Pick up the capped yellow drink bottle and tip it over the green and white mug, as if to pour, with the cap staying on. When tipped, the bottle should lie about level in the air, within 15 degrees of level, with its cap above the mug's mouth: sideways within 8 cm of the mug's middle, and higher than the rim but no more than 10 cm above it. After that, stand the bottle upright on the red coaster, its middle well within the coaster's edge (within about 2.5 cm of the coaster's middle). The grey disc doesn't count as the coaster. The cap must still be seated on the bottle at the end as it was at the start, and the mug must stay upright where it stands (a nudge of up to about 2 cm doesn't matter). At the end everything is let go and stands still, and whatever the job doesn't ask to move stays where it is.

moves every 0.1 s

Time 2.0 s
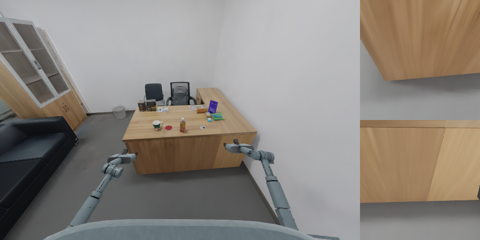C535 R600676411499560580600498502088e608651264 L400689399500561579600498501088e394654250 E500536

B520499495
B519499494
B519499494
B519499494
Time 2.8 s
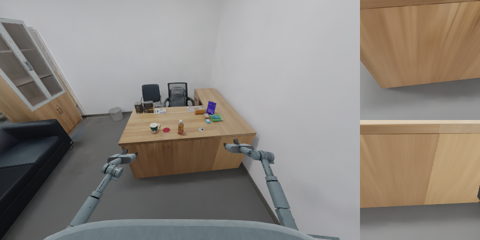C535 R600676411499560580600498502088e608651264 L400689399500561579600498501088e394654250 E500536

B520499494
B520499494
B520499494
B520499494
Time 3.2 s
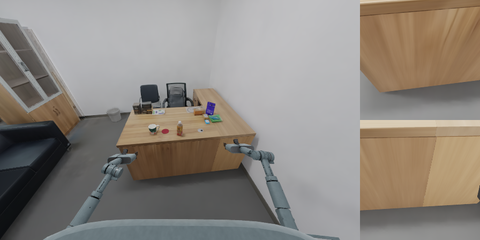C535 R600676411499560580600498502088e608651264 L400689399500561579600498501088e394654250 E500536

B519499495
B519499495
B519499495
B519499494
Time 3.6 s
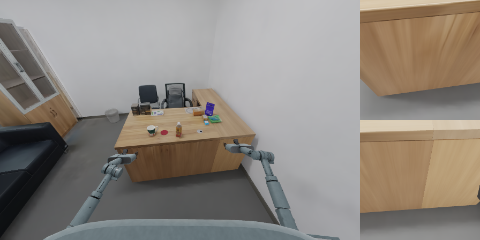C535 R600676411499560580600498502088e608651264 L400689399500561579600498501088e394654250 E500536

B519499494
B519499494
B520499494
B520499495
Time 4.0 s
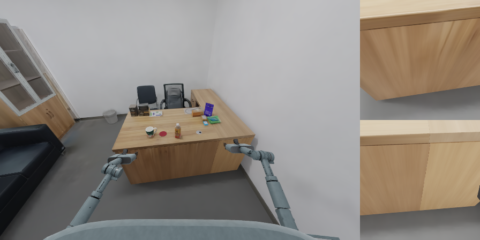C535 R600676411499560580600498502088e608651264 L400689399500561579600498501088e394654250 E500536

B520499495
B520499495
B519499494
B519499494
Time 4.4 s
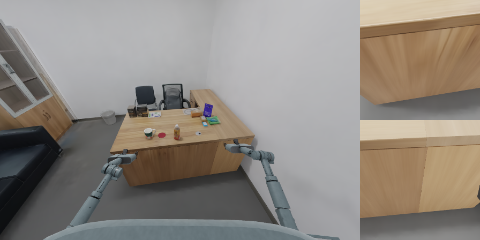C535 R600676411499560580600498502088e608651264 L400689399500561579600498501088e394654250 E500536

B519499494
B519499494
B519499495
B519499495
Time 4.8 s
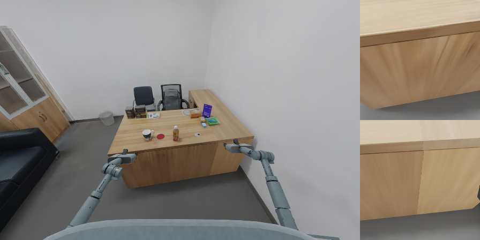C535 R600676411499560580600498502088e608651264 L400689399500561579600498501088e394654250 E500536

B520499494
B520499495
B520499494
B520499494
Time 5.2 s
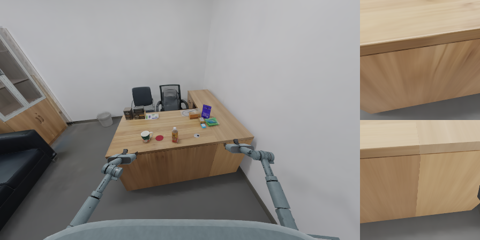C535 R600676411499560580600498502088e608651264 L400689399500561579600498501088e394654250 E500536

B519499495
B519499494
B519499494
B519499495
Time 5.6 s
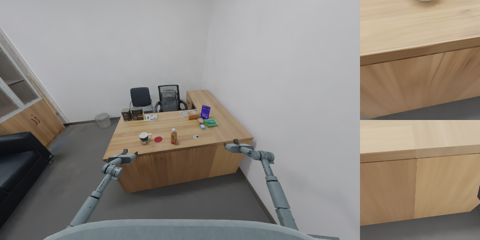C535 R600676411499560580600498502088e608651264 L400689399500561579600498501088e394654250 E500536

B519499495
B519499495
B520499494
B520499494
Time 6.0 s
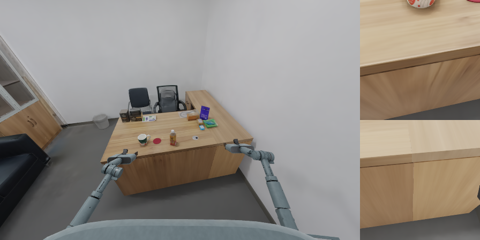C535 R600676411499560580600498502088e608651264 L400689399500561579600498501088e394654250 E500536

B520499494
B520499494
B519499495
B519499495
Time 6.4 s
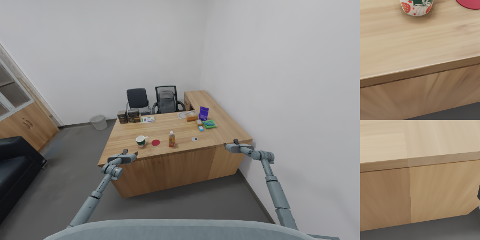C535 R600676411499560580600498502088e608651264 L400689399500561579600498501088e394654250 E500536

B519499495
B519499494
B520499494
B520499494
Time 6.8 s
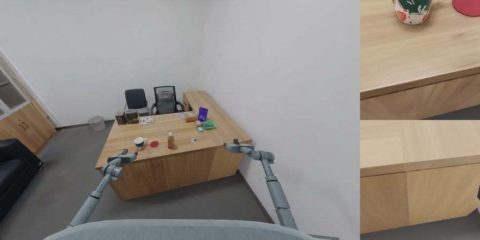C535 R600676411499560580600498502088e608651264 L400689399500561579600498501088e394654250 E500536

B520499494
B519499495
B519499495
B519499495
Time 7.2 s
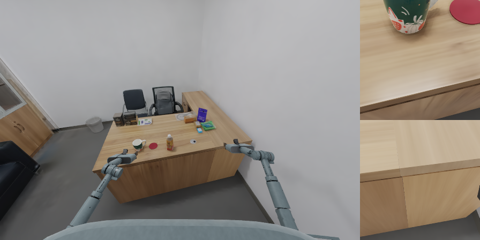C535 R600676411499560580600498502088e608651264 L400689399500561579600498501088e394654250 E500536

B519499494
B520499494
B520499494
B520499495
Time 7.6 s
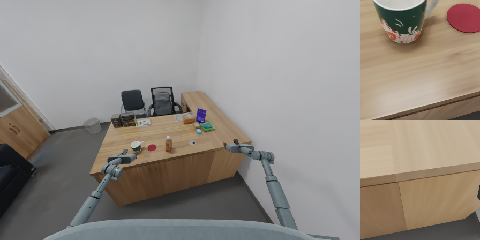C535 R600676411499560580600498502088e608651264 L400689399500561579600498501088e394654250 E500536

B520499495
B519499494
B519499494
B514499496
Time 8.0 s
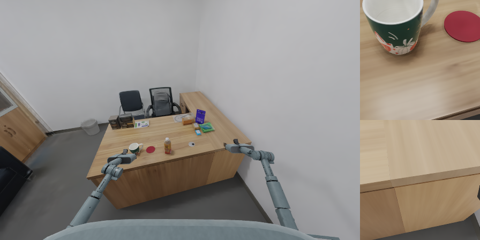C535 R600676411499560580600498502088e608651264 L400689399500561579600498501088e394654250 E500536

B509499498
B505499499
hold
hold
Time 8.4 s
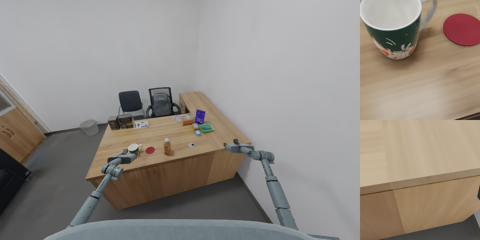C535 R600676411499560580600498502088e608651264 L400689399500561579600498501088e394655250 E500536

hold
L509499501500501500500
L519498503501502500500
L535496504502504500500
L547494504503506500500
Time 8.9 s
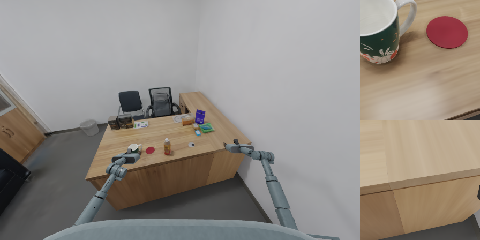C535 R600676411499560580600498502088e608651264 L411688400504559580600498497088e398655251 E500536

L556492503504508499500
L560491502504509499500
L561491502504509500500
L561492502504510500500
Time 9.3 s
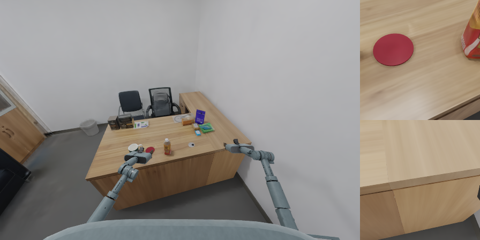C535 R600676411499560580600498502088e608651264 L432684402513555583599498485088e405655251 E500536

L560493505504510500500e504499510
L558495507505510500500e502498514
L547499510504508500500
L538502513502506500500
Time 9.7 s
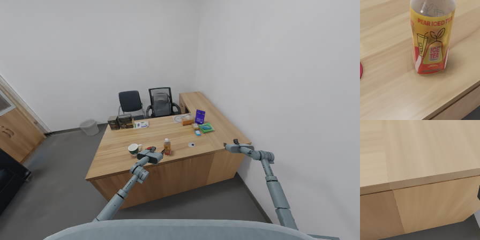C535 R600676411499560580600498502088e607651264 L458684405526549583596500470088e408654257 E500536

L525502514502504500500
L514504514
L505503508e492498511
L501500502e489499506
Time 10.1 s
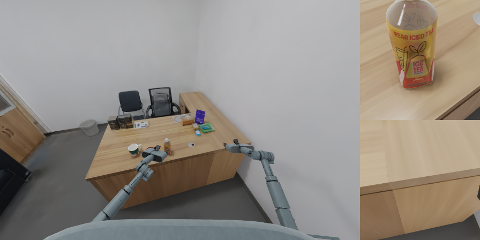C535 R600676411499560580600498502088e607651264 L464685409528548583595499468088e409653262 E500536

hold
hold
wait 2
L501504508
L501509516
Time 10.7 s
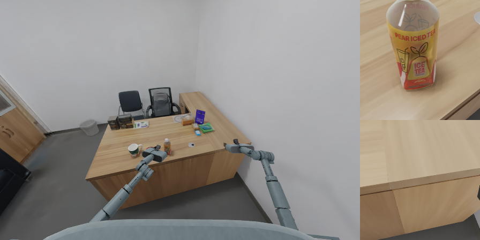C535 R600676411499560580600498502088e607651264 L464686411528548583595500468088e409652265 E500536

L505514528
L508518536e508487536
L510517536e510484537
L510516534
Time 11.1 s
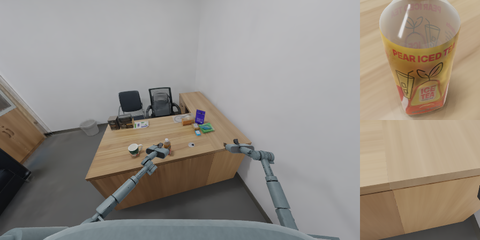C535 R600676411499560580600498502088e607651264 L467694425528548583595501468088e413647277 E500536

L510513528
L509510523
L506507516
L504504512e505490515
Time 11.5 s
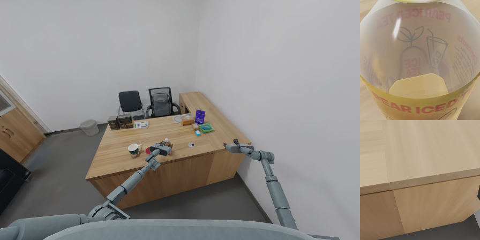C535 R600676411499560580600498502088e607651264 L470699433528548583595500468088e420641286 E500536

L502502507e499495509
L500500502
hold
hold
